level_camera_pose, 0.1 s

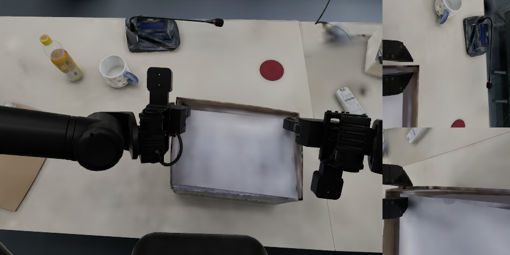R 260 648 240, 4 88 48, -100 -1 9, 20. L -59 643 287, 6 84 54, 99 -1 -10, 21. Camera 848, -3 94 34, 100 3 0
R565662310504588548400499509020 L485661322506584554599499490021

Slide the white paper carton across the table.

R567660314505586551401500511020 L485660325506582556600499491020
